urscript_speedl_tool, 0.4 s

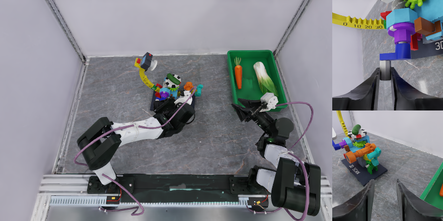R 262 746 441, -63 -15 76, 77 0 64, 33. L -70 801 477, -26 31 91, 59 80 -10, 16. Camera 948, -4 88 48, 100 4 0

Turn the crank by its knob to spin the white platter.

speedl(in_tool([0.000, 0.000, 0.000, 0.00, 0.00, 0.00]), a=5) # right
rq_move(153) # right
speedl(in_tool([0.039, 0.030, -0.026, -0.06, 0.01, 0.01]), a=5) # left
rq_move(251) # left
